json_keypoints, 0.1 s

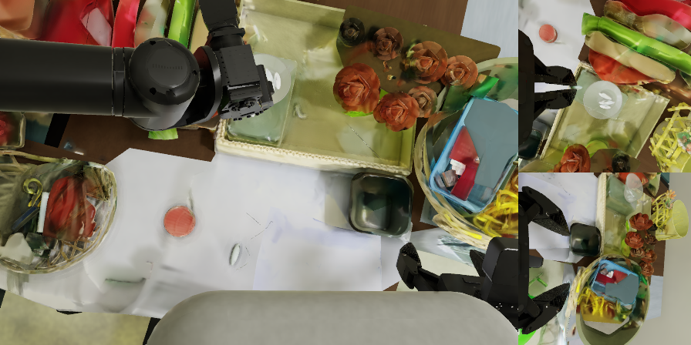R 272 -221 182, 57 10 -81, 16 -99 -1, 92. L 416 128 162, 16 -3 -99, 49 -87 10, 4. Camera 161 43 955, 19 5 -98, 27 -96 0
{"right": {"points": [203.0, -233.3, 280.2, 262.9, -165.9, 183.0, 280.4, -277.0, 181.9]}, "left": {"points": [396.7, 131.6, 280.5, 422.3, 117.8, 163.5, 410.4, 139.0, 160.9]}}

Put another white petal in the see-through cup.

{"left": {"points": [428.9, 133.5, 281.5, 455.6, 120.4, 164.8, 446.9, 138.2, 162.5]}}
